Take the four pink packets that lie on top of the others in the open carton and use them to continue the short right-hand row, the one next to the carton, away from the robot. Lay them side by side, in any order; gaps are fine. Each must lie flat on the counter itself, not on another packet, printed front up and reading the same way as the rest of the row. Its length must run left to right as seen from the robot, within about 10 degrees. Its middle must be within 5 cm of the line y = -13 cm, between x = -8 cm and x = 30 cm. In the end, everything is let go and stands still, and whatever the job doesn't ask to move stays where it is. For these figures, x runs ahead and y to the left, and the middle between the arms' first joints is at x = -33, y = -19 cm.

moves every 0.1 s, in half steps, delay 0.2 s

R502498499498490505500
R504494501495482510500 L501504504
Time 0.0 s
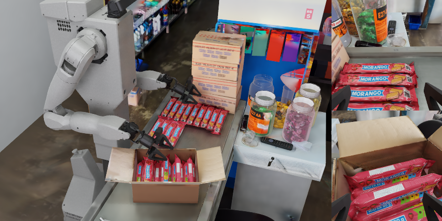C534 R511791585587538468466499406089e364778645 L554789702588537470467501406089e403778750

R508488493489464521495 L501504504
R513482489485450529500 L501504504
R516476486481436537494e501478263
R517474483477424542500e516452216
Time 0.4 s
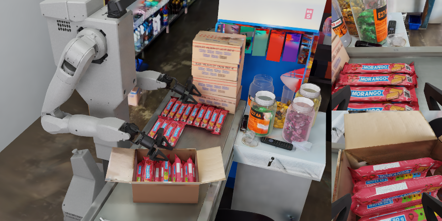C534 R511792585587545479479495402086e363778635 L554789702588537470467501406089e403778750

R517474481476410551494e536420172
R515474477471398560500e562382131
R516472473468386569494e593342100
R511472466464374577500e627300082
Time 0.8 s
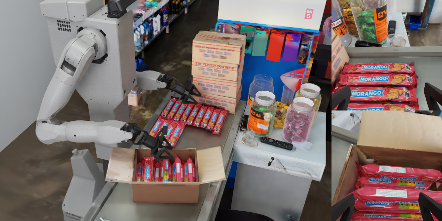C534 R514789585584554497504488401078e364777612 L554789702588537470467501406089e403778750

R510470456459362587494e663266077
R502466442454352595500e699244087
R496466425448342602494e730234112
R489466404440334611500e758238149
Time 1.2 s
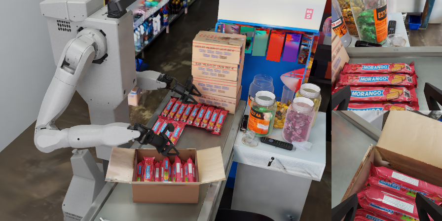C534 R519788589577562516532485407071e370771589 L554789702588537470467501406089e403778750

R480470382434324618493e783248189
R475474360428316624495e804258230
R469488343425312627492e810268264
R464500326421310629494e815278296
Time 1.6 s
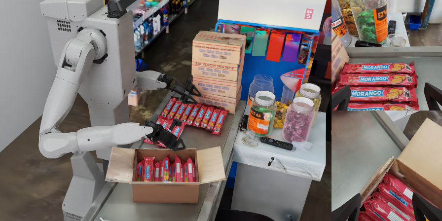C534 R524786596563570534559485421062e382764569 L554789702588537470467501406089e403778750

R461530310424320624490e798294324
R459558298426330618494e783310348
R455572289428342613494e760322367
R455584282432356606500e740334383
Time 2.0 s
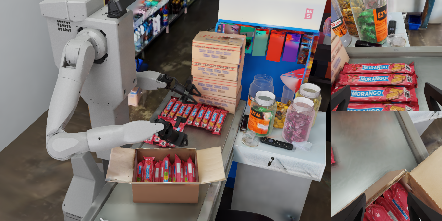C534 R527787601548576544577487438050e395757558 L554789702588537470467501406089e403778750

R452576279434368599500e718346397
R452566279435382592500e695358410
R451554284439396584500e672368423
R453542289443408576500e650380433
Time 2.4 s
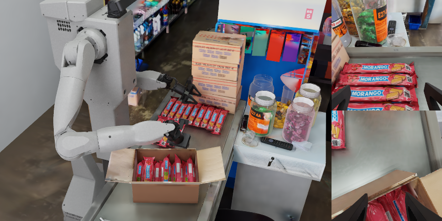C534 R528792601529583548591492459046e406751551 L554789702588537470467501406089e403778750

R456530301446422568500e628392441
R462518318453436558500e608404450
R467506338458450549500e585418459
R475498362465462538500e565432468
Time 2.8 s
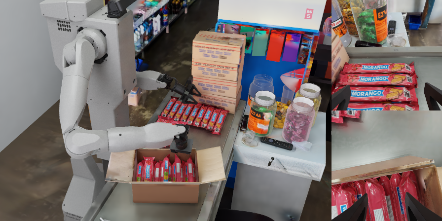C534 R525797593505590543598504482046e417745547 L554789702588537470467501406089e403778750

R485490393474474527500e546448475
R495488427482486515500e528464483
R504488464492496503500
R501498491
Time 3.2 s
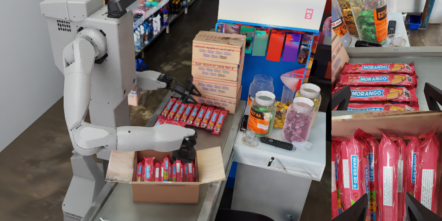C534 R521799577481594529598520498046e425737543 L554789702588537470467501406089e403778750

R494506500
R492506503
R494506502
R494506502
R494504502
hold
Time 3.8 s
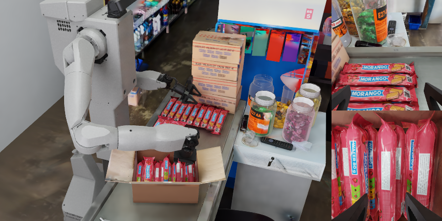C534 R522797574481594526598520498046e426735542 L554789702588537470467501406089e403778750

hold
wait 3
R494526496
R488554491500502500500
R481564494
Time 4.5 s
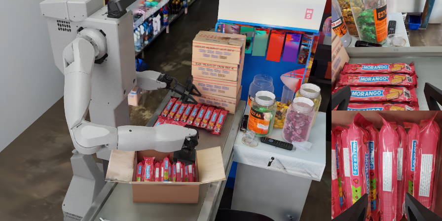C534 R522798574481595526598520499046e426735542 L554789702588537470467501406089e403778750

R481562494e498502501
R493546498e506496498
R503528497
R513514495499502498493
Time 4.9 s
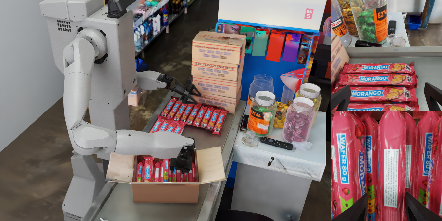C534 R518811574480594526598521499046e424737543 L554789702588537470467501406089e403778750

R508514499500500500493
R505510502500500500472
R503504503500500500476
R503500501500500500488
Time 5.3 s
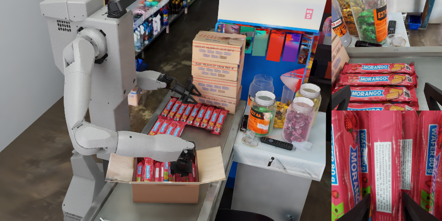C534 R519814572480594526598521498033e425737543 L554789702588537470467501406089e403778750

R501502502500498500493
R501502502500500500493
R501502502500500500494
R501478502501500504504
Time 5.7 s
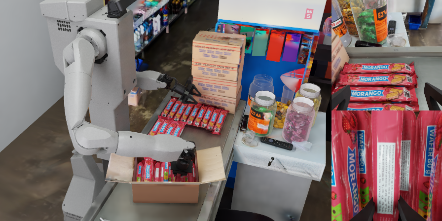C534 R519814572481595526598521498022e425737543 L554789702588537470467501406089e403778750

R501452502502500506500
R503410501502500510500e515454477
R510374498504502511500e523438470
R514350493503502514500
R517348489502504510500
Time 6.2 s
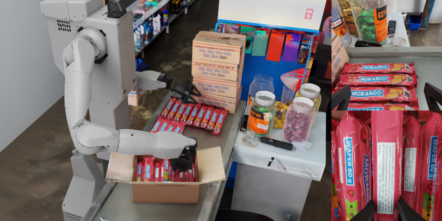C534 R517806574473592528596528499022e427734542 L554789702588537470467501406089e403778750

R518394525503506509500
R511440560505508513500e542454491
R510476597505512519500e556470503
R522480632507516519500e573488518
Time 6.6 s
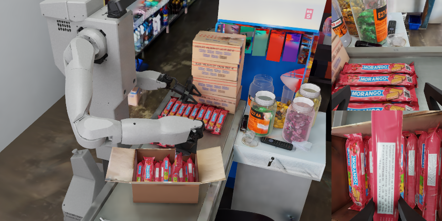C534 R519782575466589531593537496021e433725538 L554789702588537470467501406089e403778750

R537476648508516516500
R534480647508514516500
R522492643508514521500
R516498645508516521500e573510542
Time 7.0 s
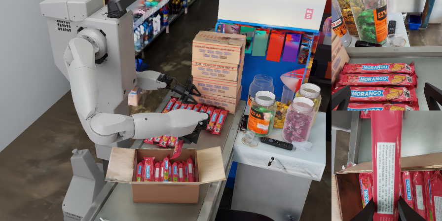C534 R522780600458582539586550486021e444723542 L554789702588537470467501406089e403778750

R520506642507514519500e572512546
R529506634505514515500
R532530629504510511500
R520558627502506510500
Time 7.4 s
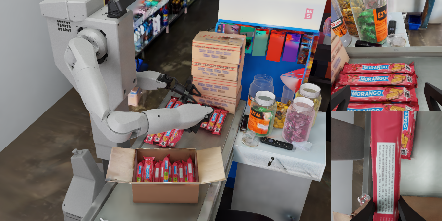C534 R525782627451574547575563479021e457728551 L554789702588537470467501406089e403778750

R510590616499502509500e564526570
R515594601496498506500
R523590575
R514598557498498501500
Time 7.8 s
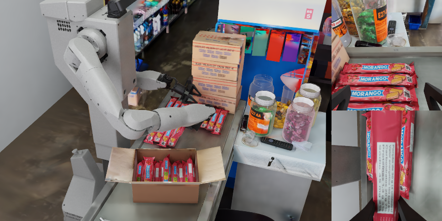C534 R529797650449571548570567475021e469734564 L554789702588537470467501406089e403778750

R501582532e523520545
R496562512497498503500e516506526
R504516499
R519488499
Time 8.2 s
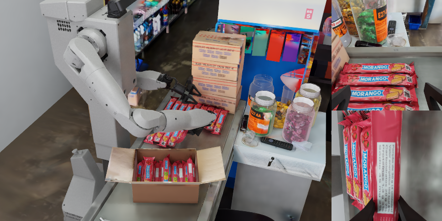C534 R529817660447571545569568475021e475741576 L554789702588537470467501406089e403778750

R511488500
R503492501
R501494504
R501496502
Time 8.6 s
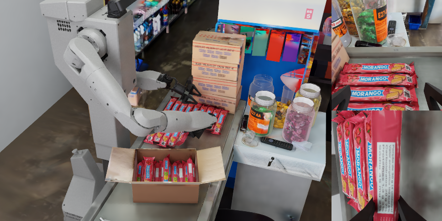C534 R532817658448572546570567473021e475741576 L554789702588537470467501406089e403778750

R501496502
hold
R491512503
R481528505502500499500
R478536504
R477540502
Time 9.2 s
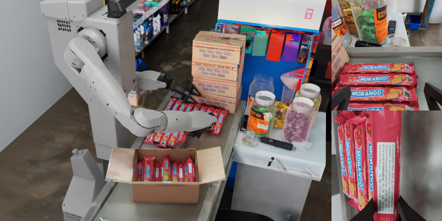C534 R532817659448572546570567474021e475741577 L554789702588537470467501406089e403778750

R489530500
R497520497
R505510496500502500514
R508504497500500500512
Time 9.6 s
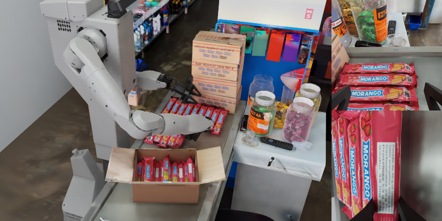C534 R528823660448571547569567475021e473745578 L554789702588537470467501406089e403778750

R515504495500500500515
R521506492500500500508
R532498488497500499508
R535490485
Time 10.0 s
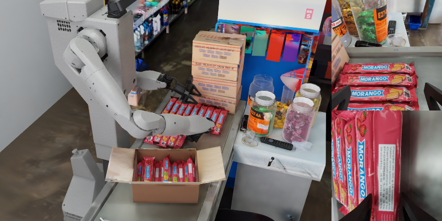C534 R530824659448571548569568476037e474745579 L554789702588537470467501406089e403778750

R538454476498502488500
R537424467498504477500
R520412427499500468500
R509426384496496461500
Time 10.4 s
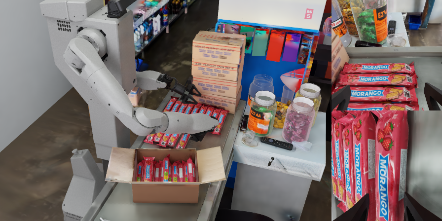C534 R536818658451573547573564476043e476742578 L554789702588537470467501406089e403778750

R494436355496494455500e416440373
R486434343497492452500e395436370
R484424333497488446506e381432371
R485414325496486442506e363428375
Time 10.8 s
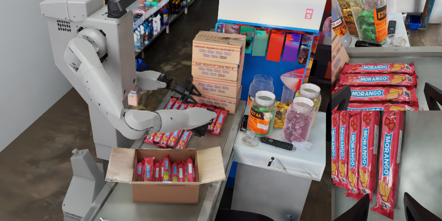C534 R538805642467582546586547478043e467733562 L554789702588537470467501406089e403778750

R486418314493486439505e357426382
R485438342491490452500e379440408
R481444337489488453500e372442417
R483460372491492463500e399456439
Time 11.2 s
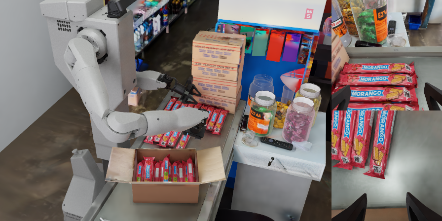C534 R537796623485589544596524483049e452726547 L554789702588537470467501406089e403778750

R482472357484492463500e395456445
R480482346480490463500
R479496342477490466500
R480502346476492468500
